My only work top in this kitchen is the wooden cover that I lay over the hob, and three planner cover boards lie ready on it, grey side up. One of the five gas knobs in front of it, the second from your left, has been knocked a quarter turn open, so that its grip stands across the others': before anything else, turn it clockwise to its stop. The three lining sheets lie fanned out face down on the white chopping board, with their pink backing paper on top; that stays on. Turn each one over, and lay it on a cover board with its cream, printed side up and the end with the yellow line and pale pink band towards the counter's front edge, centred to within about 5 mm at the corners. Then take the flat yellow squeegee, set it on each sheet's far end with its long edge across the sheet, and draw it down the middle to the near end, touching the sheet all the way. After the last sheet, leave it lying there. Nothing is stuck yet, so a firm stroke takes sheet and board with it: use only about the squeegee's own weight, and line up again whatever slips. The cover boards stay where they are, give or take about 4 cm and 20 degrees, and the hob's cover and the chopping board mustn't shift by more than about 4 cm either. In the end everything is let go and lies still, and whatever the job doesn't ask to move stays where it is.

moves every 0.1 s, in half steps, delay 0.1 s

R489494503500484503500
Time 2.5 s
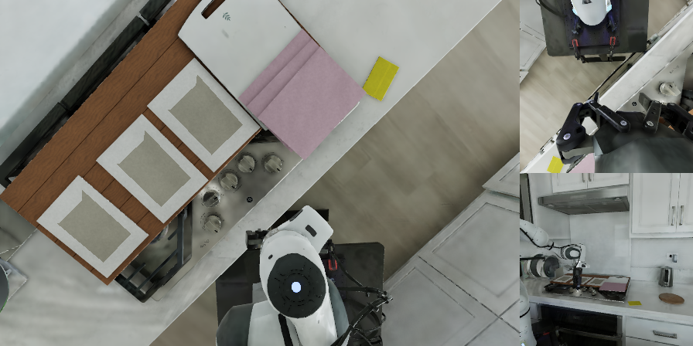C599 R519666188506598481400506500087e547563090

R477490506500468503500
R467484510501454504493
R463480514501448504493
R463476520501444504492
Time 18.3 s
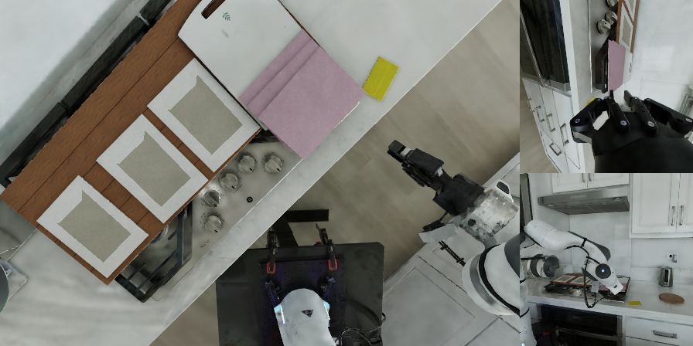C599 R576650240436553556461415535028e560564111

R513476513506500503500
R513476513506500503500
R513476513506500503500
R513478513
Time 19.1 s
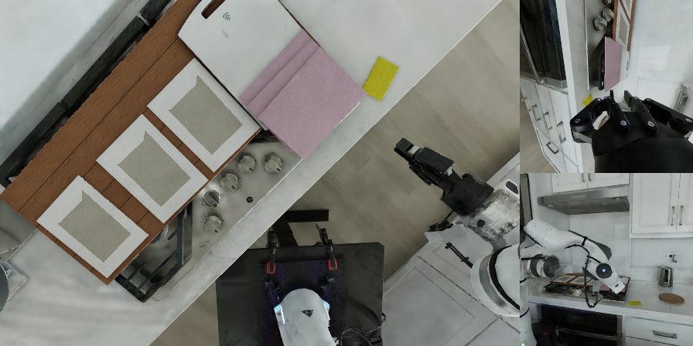C599 R578646242435550557462413533028e560564112

hold
hold
hold
hold
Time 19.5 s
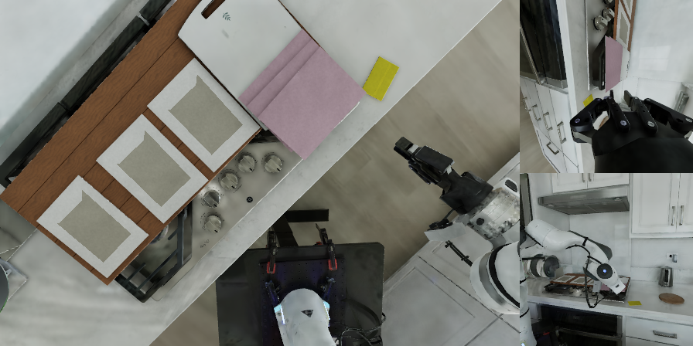C599 R578647242435550557462414533028e560565113

hold
R479518501508500511500
R460536503518500521500
R446560503525500528500
R442578498527500533500
R441582497527500533500
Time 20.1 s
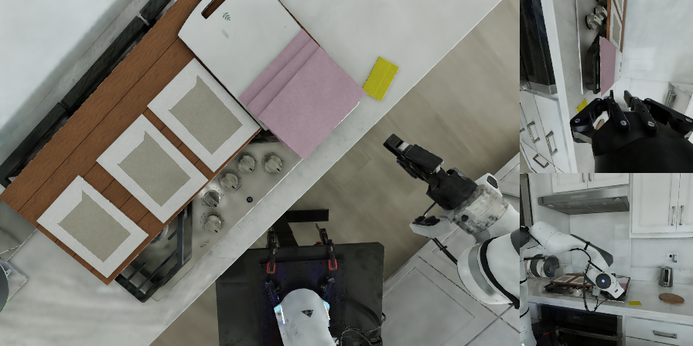C599 R572650244430536561472407524028e560566117

R443578497527500533500
R460558497518500521500
R465550498515502518500
R463540500515502518500
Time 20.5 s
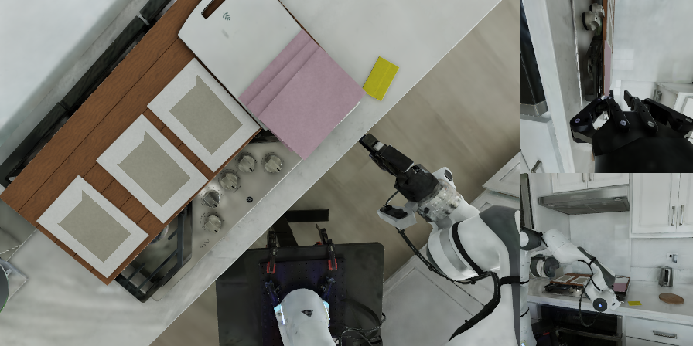C599 R565659245426518565487402512028e561569128

R460536497515500518500
R463538494513500516500
R469534497506500511500
R473528498503500508500
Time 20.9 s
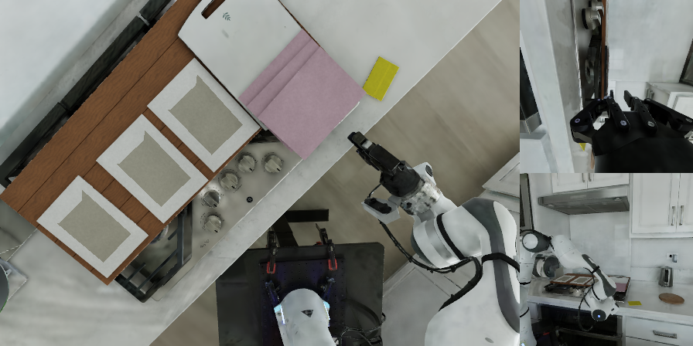C599 R560665246425505566496400502028e561573136

R475520500
R476516501
R479514501500500503500
R480514503
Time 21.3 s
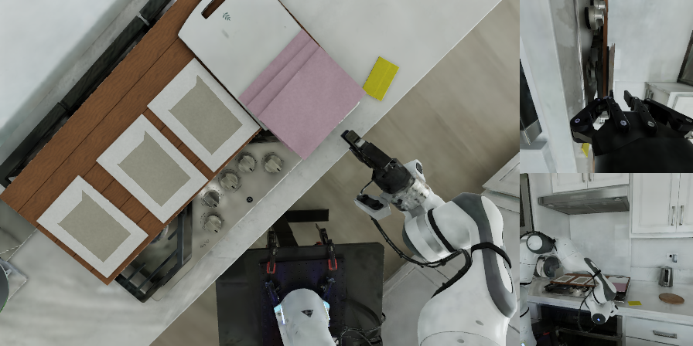C599 R557667247425501566498400500028e561575140

R480516503500500503500
R483514500
R484512499
R489510497
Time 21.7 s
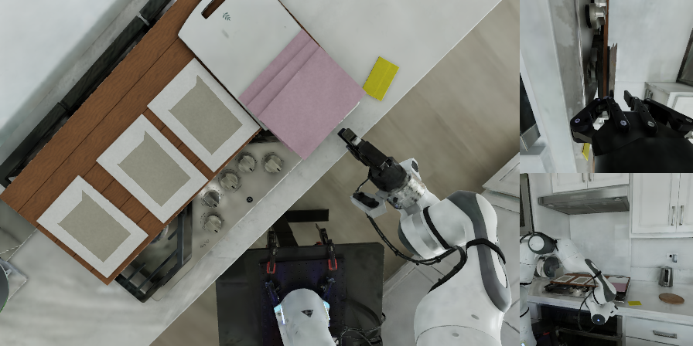C599 R556668248425500567499400499028e561576141

R490508496
R492506497
R492506497
R492506497
R494506497
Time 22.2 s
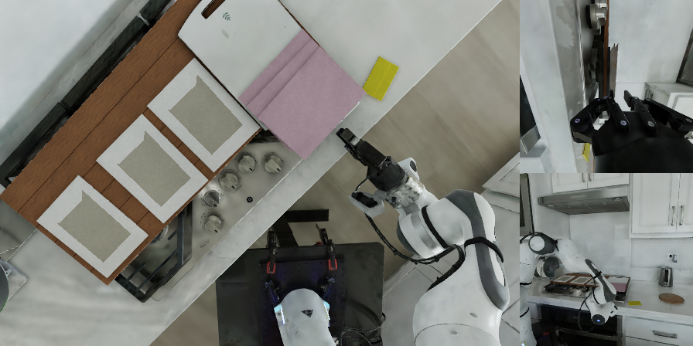C599 R555669248425500566499400499028e561576141

R497504497
R500504497
hold
hold
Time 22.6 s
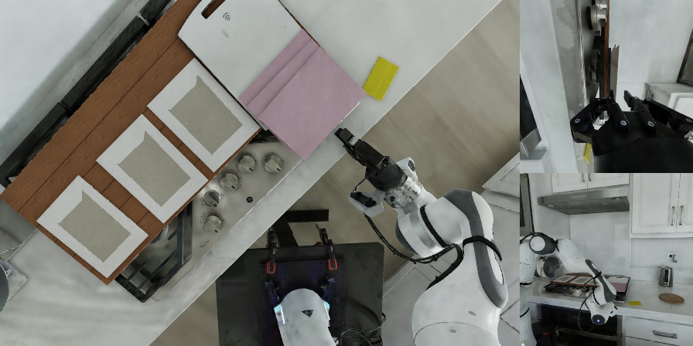C599 R554669248425500566500400500028e561576142

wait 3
R487500507
R476500518
R470500527
R469498531
R480498525
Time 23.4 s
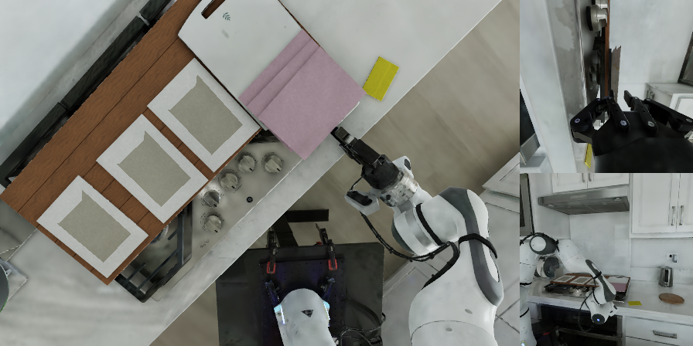C599 R551670249425500566500400500028e561576142

R489496520
R499496516
R503496514
R503496514
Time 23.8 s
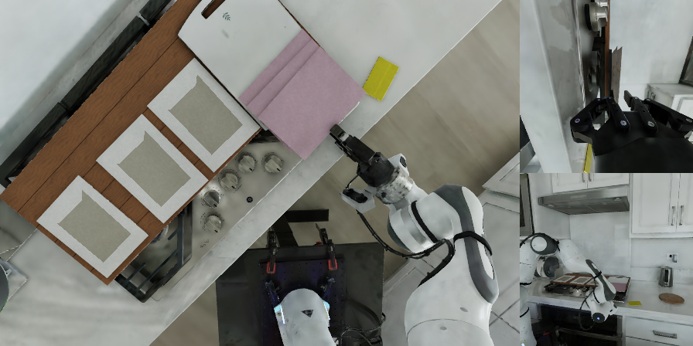C599 R549670250425500566500400500028e560576142

R501496513
R500498511
R499500507
R499502504
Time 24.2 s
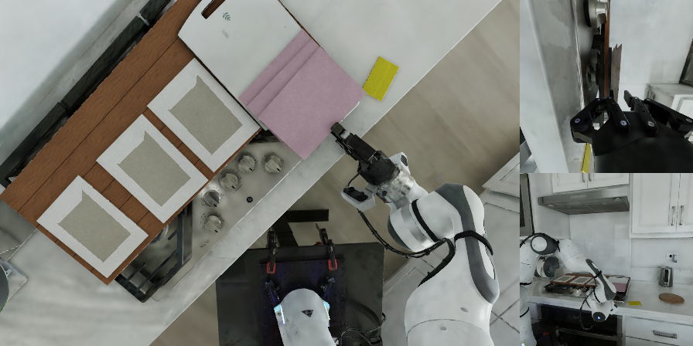C599 R549669251425500566500400500028e560576142

R501502501499500501487
R503502500499500501487
R503502500499500501490
hold
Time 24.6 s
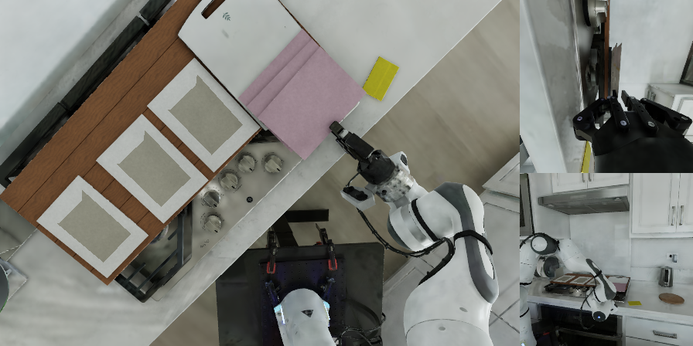C599 R549669252425500566500400500015e559577142

hold
hold
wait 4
R500498500500500500486
R500498500500500500486
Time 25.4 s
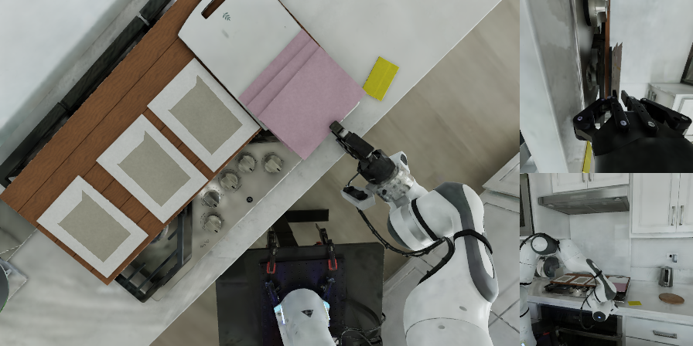C599 R549670252425501566500400501013e559577143

R500498500500500500489
hold
hold
hold
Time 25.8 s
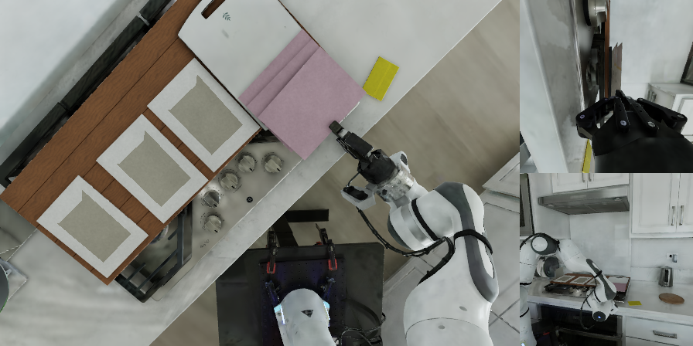C599 R549670252425501566500400501002e559577142

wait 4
R497470500
R494440500500498497498
R475408503501498487498
R453388504500496475498
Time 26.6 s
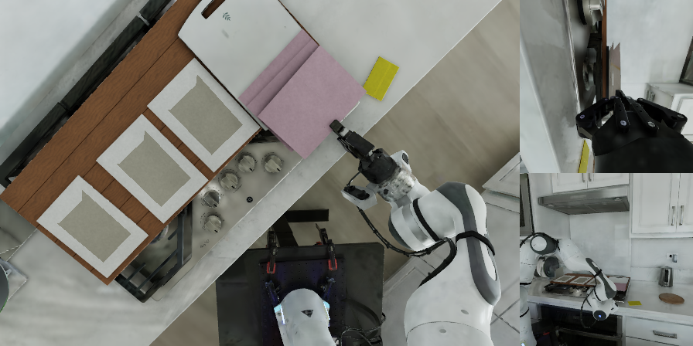C599 R549666253425500566500400500002e559575140

R431378501500494463498
R418374497499492456498
R414382493500490452498
R415394491502490448498
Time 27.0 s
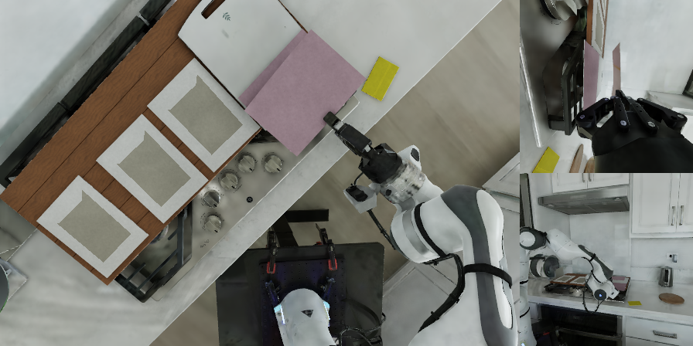C599 R539649256424512564484401499002e555568126

R424410491502492445498
R429424494502492445498
R436436496502492445498
R442442498502492442498
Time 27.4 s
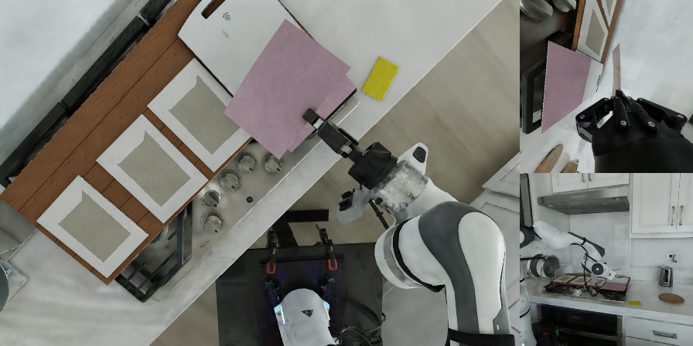C599 R526634256427531561459409498002e553564112

R449448500502492442498
R453452501503492443498
R460456503503492443498
R465462504504492445498
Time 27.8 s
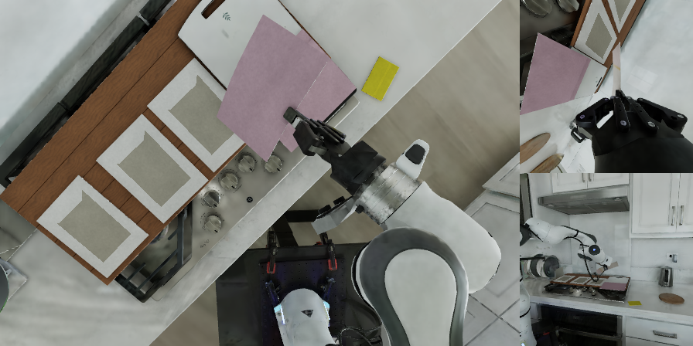C599 R517625256435550557436423495002e552563106

R470466504504492445498
R472470506504492445498
R476474504504492445498
R479476507504492445498
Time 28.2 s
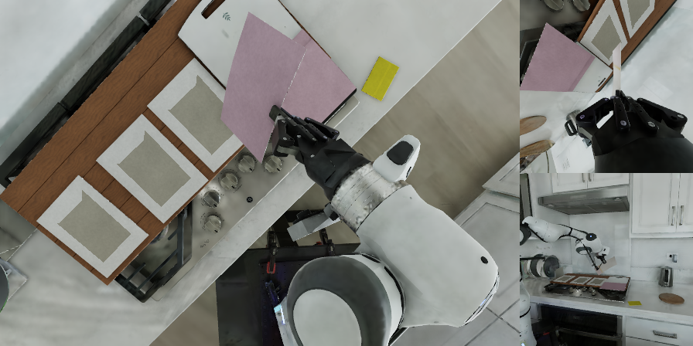C599 R511620257448566555418443491002e550563105

R484480507504492445498
R487484510504490445498
R489488511503490443498
R489494511502490445498
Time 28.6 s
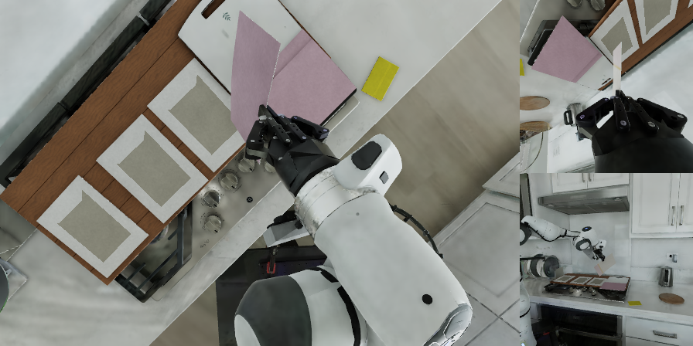C599 R506616257465576555407467487002e548563105

R489500511500490443498
R490502513499490445498
R489504514499490445498
R489504514499490445498
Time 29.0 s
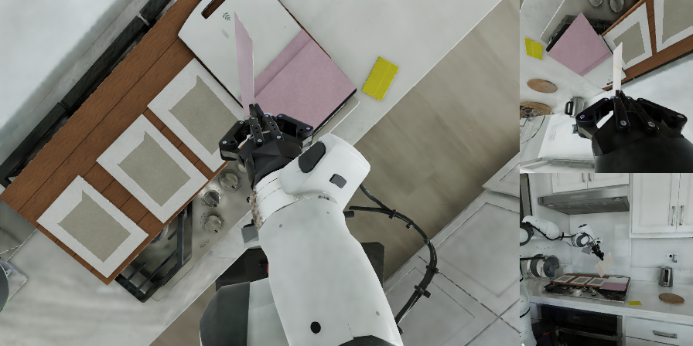C599 R503615257484582555402493483002e546563107

R486508514499490442498
R484508513499490442498
R479510513500490443498
R475512511500490443498
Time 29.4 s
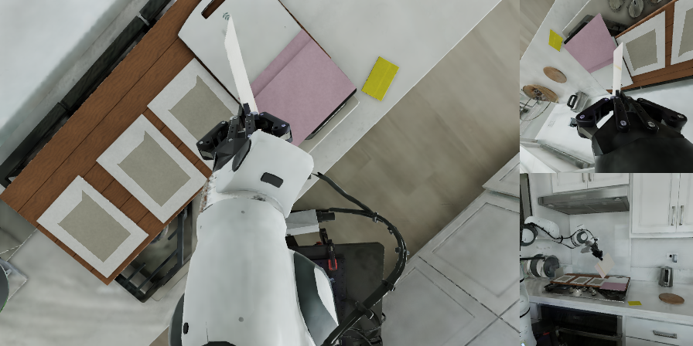C599 R500616257502584554404516479002e544563110

R469514508500490443498
R463514506500490443498
R459516504500490443498
R455518503500490443498
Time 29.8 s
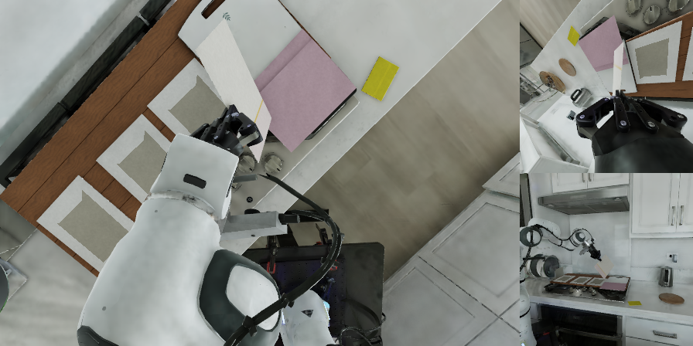C599 R495619256522580556413542475002e540565115

R449520500500490443498
R445524498500492443498
R438530494500492443498
R431534490500490443498
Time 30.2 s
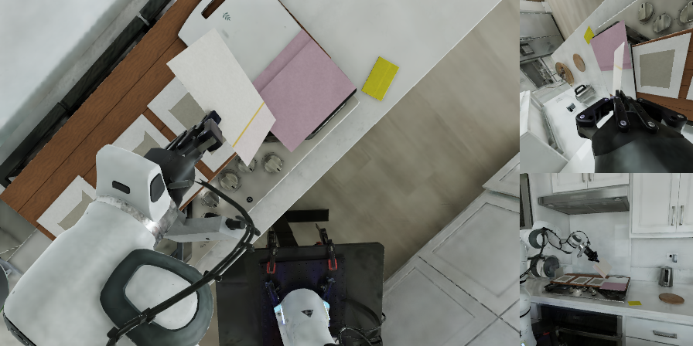C599 R486624254543570558431566471002e534568123

R429542488500490446498
R435542488500492452498
R446538491500494460498
R460534497500496469498
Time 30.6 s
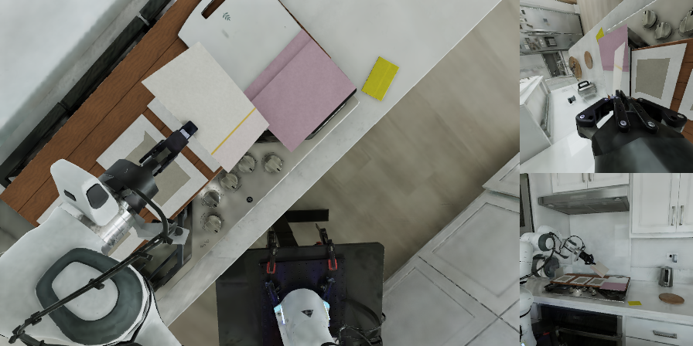C599 R476631250556557560451581469002e527572129

R473526501500498477498
R482520504500498483498
R487514504500498486498
R489510503500498486498
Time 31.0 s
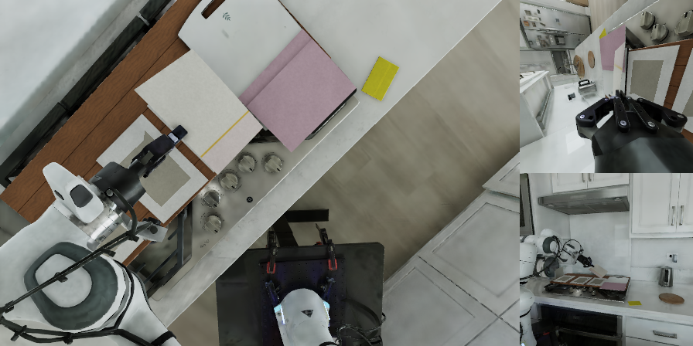C599 R471637248560552561459585468002e522576133

R489508503501498487499
R489508503501498487498
R489508503501498487498
R490508501500498489499
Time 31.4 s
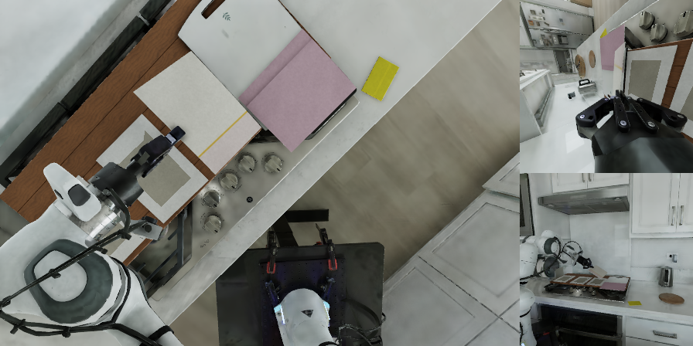C599 R469639248562550561462587468002e520577135

R492504503500498489498
R496498504500498492498
R497494506501498493498
R500490506501500493498
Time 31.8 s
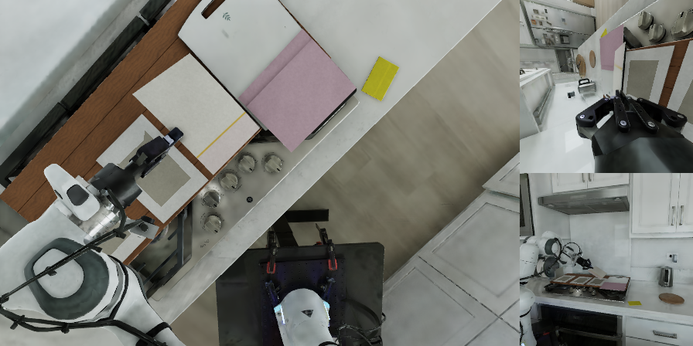C599 R468642247563548561465588468002e519578135

R500490506500500494498
R500492506500500494498
R499494504
R497498503
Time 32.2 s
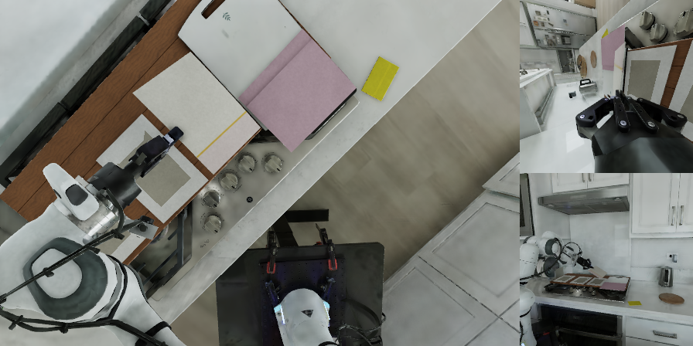C599 R468641248563547562465588469002e519578136

hold
hold
hold
hold
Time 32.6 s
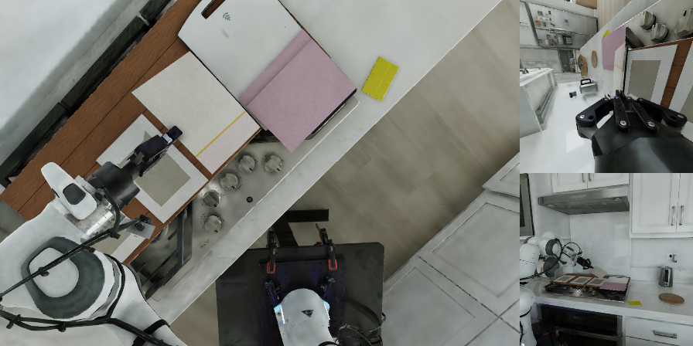C599 R468641248564546562466589468002e518579136

hold
hold
hold
hold
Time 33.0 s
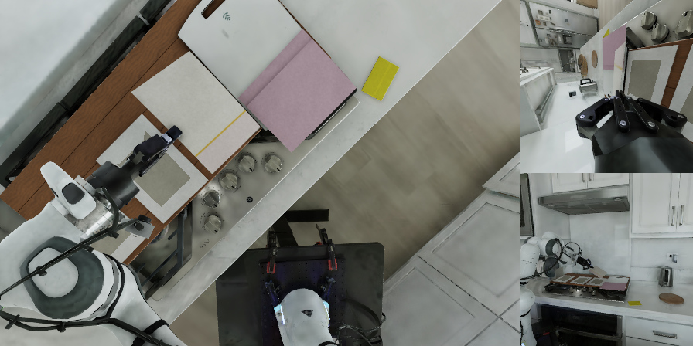C599 R468641248564546562467589468002e518579137

R501526499
R499546496500498500499
R497560494
R497554494
R499550496504498504499
R497542497506498506499
